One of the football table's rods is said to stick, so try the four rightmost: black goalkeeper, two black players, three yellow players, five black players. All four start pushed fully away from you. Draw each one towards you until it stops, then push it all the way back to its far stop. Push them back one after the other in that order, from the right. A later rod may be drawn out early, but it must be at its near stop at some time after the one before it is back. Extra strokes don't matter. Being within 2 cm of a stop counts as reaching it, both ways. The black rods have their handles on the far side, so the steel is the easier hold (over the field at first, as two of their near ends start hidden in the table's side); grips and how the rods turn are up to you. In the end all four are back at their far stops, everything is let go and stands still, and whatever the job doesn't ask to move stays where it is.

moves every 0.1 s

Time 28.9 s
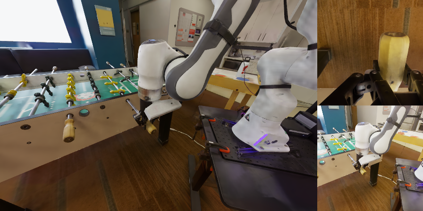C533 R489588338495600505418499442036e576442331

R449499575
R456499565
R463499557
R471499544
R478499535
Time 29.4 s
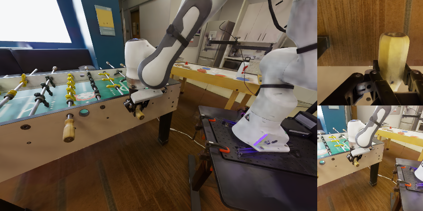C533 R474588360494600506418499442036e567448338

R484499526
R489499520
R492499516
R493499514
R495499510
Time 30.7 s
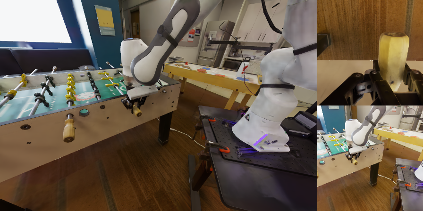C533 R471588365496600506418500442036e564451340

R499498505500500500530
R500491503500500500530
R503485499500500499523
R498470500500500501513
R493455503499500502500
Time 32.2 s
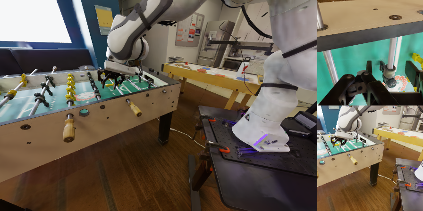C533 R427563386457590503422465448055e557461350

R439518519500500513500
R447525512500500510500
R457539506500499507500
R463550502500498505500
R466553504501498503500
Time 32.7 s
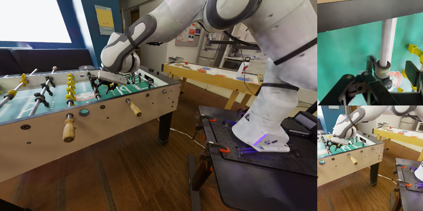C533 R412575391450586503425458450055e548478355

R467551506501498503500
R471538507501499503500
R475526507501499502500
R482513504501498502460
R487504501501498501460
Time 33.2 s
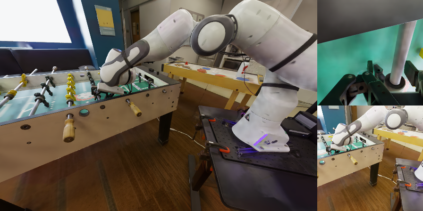C533 R405589393448585503425456450047e543495356

R492500499500498500460
R495498497500498499460
R498502496500498499469
R501509499501498498479
R503510500501498498483
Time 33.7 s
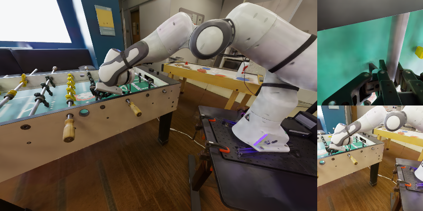C533 R403588393446584503426455450017e542496356

R503510500501498498483
R503510500501499498483
R503510500
R503510500
R503510500
R503510500
R503510500
R506508495501499497490
R510505490502499497490
R520503477503499495490
R530501464504499493490
R535501457506499490490
R538501455507499488490
R532501463506499489490
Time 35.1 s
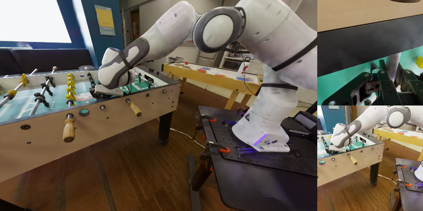C533 R408588386451587507424462447017e543490351

R526500472505499491490
R519500480503500493490
R516500485502500494490
R514500488502500495490
R513500489502500495490
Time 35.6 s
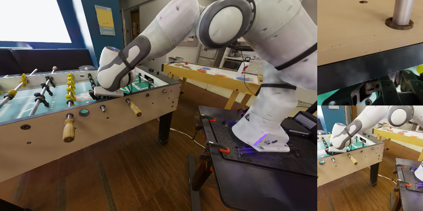C533 R411588382455589509423467446017e543486347

R509498495501500496527
R503497502501500497527
R499488511500500498527
R496479520501500499518
R498464521501501500509
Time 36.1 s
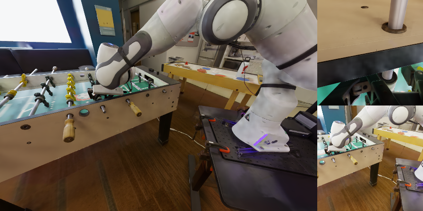C533 R412585382458590509422470445044e544483346

R501451519
R509448508499500500511
R518449497498499499510
R530462481496498497508
R539474467495498496500
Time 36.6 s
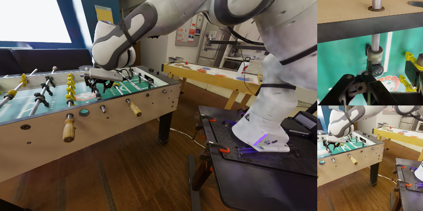C533 R415567381459591508422469446054e549472345

R545489454494497495500
R548498447494497495500
R542512451494498496500
R535521458495498497500
R519536474496500500500
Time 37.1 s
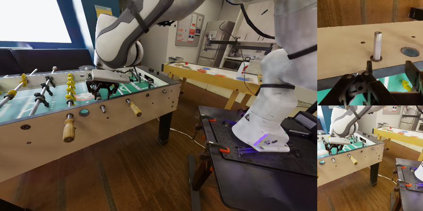C533 R430569361467594500422472444054e556460340

R505548487497501502500
R489552503498501503500
R477553514499502504500
R471542519499501505500
R468531520499501505500
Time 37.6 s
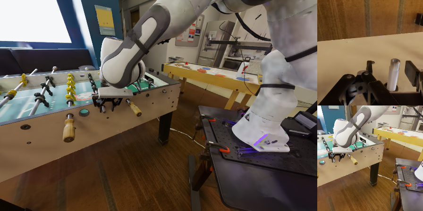C533 R432586359469595499421474445054e552466340

R471518516498501506460
R474508512498500506460
R478503509498500506460
R480500508498500505460
R484502509499500504469
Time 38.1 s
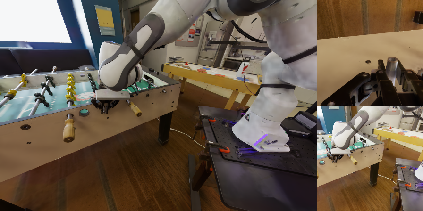C533 R428587359468595499421472445019e549470341

R489504511499500504479
R497504508499500503484e499503504
R502504501499500503484
R509504490499500503483
R517504480499500503490
R520504475499500503490
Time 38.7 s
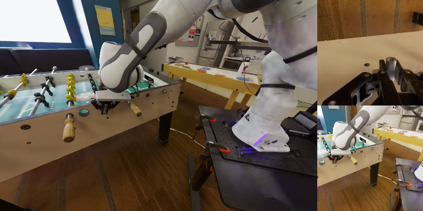C533 R430587356467594499422472445017e550468339

R521504474
R517504479
R514504485
R510504489
R509504492
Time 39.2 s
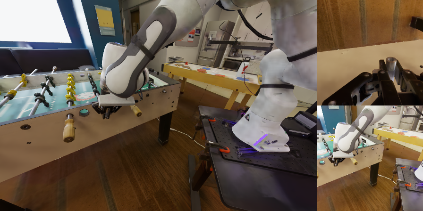C533 R435587349466594499422471444017e553464336

R509504492
R511504489
R511504489
R511504489
R511504489
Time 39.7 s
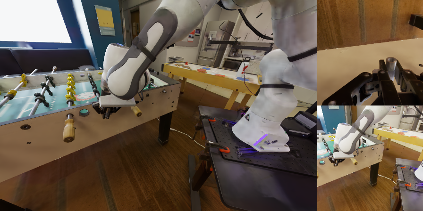C533 R435587349464593500423470444017e553464336

R511504489
R511504489
R511504489
R511504489
R511504489
R512503488498501499517
R512503487498501499517
R517502481498501499517
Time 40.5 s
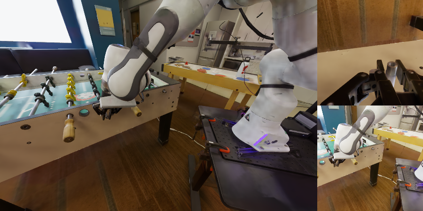C533 R437588346465594499422471444029e554463335

R518498480498501500509
R516493482
R516489484499502502500
R511490490499503503467
R507491496499503504467
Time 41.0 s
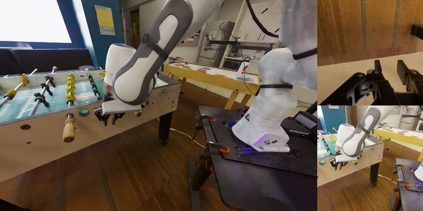C533 R445587337468595498422472444026e557459331

R499494504500503504469
R494496511500503504480
R487497519500502504490
R481497524500502504500
R475497529500502503500
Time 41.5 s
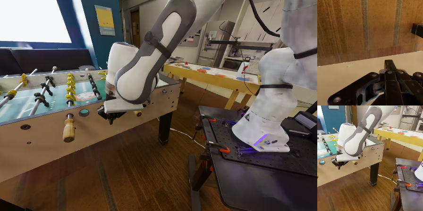C533 R446586339467595498421472445000e558458331

R470498534
R466500537501500501500
R463503539502499499500
R459505543503499498500
R455507546504498497500
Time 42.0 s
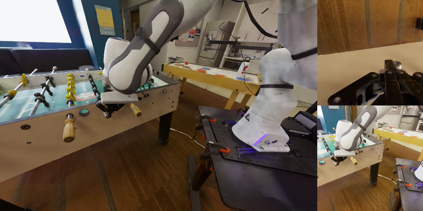C533 R440584350471596500419475446000e555460334

R454507545504498498500
R454507544504498499500
R458507538504498500500
R462508533503498501500
R467508526502498502500
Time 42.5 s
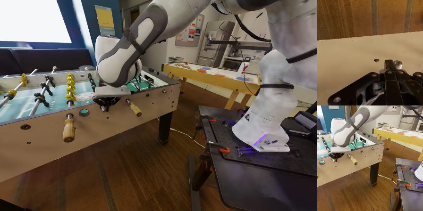C533 R432584361475597503418481446000e551467337

R471508521501497503500
R473507518501497503500
R474506516501497503500
R475506515501497503500
R475506515501497503500
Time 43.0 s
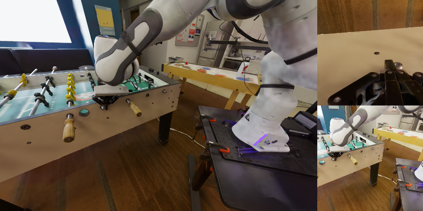C533 R429585365475597504418481446000e549470339

R477506513501498503500
R479505511501498503500
R480505510501498503500
R483505510501498503500
R484504510501498503500
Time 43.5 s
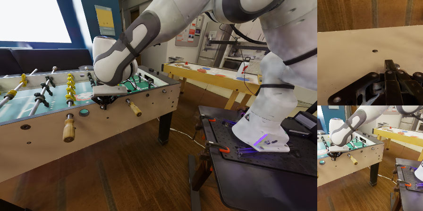C533 R428585365475597504418481445000e548472339

R485504510500498503500
R486503510500498503500
R487501508
R490499505
R492497505
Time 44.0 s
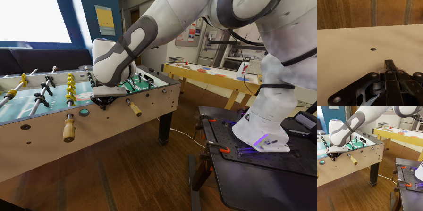C533 R425587366474597503420480444000e547475340

R494497506
R494498506
R494498506
R497498502
R500498498
R508497487
R516495475502500502500
R528486465504501501500
R539476458506501499500
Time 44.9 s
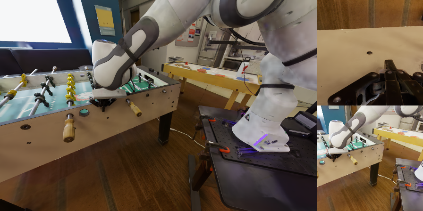C533 R426587362472596505421480442000e548473338

R544456465509502497540
R546440475512503497540
R545429490514504496540
R545426499514505495540
R542435502512506495540
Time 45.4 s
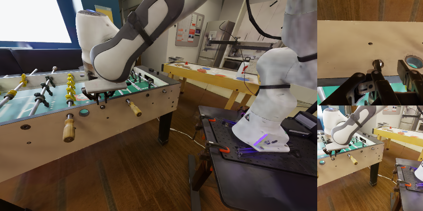C533 R432566357474594522421492439037e556460326

R539446502510505495540
R534465500506505496540
R529480498503504497537
R525491497501504498527
R523497496500504498517
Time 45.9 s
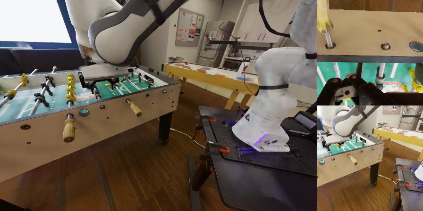C533 R436555359476592530420499440084e562454324

R522499495500503498508
R521498493499503498500
R520498493499503498500
R520497493499503498500
R518498494499503498500
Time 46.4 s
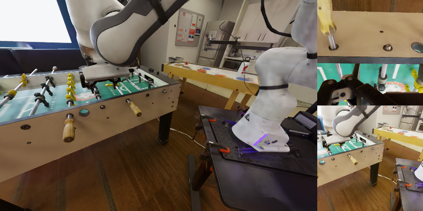C533 R438554358478592531419500441088e563453323

R515499496
R510501499
R506502501
R501502501
R498502501
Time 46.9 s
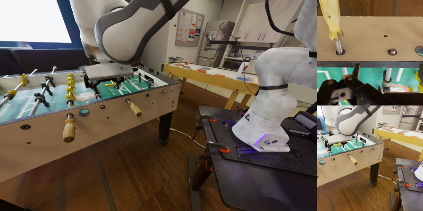C533 R442554357480593530418501443088e565451323

R497501500
R496501500
R496501500
R496501500
R496501500
R496501500
R496501500
R496501500
R496501500
R497501500
R497501500
hold
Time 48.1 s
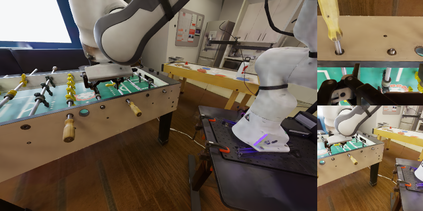C533 R441554357479593531418501443088e565451323

hold
hold
hold
hold
hold
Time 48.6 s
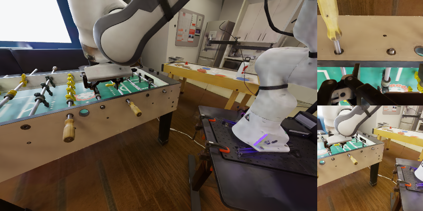C533 R441554357479593531418501443088e565451323

hold
hold
hold
hold
hold
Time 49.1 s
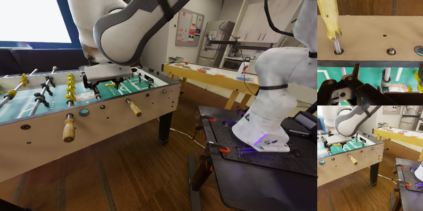C533 R441554357479593531418501443088e565451323

hold
hold
hold
hold
hold
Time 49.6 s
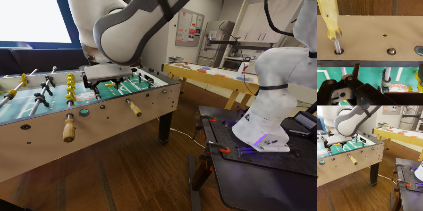C533 R441554357479593531418501443088e565451323

done
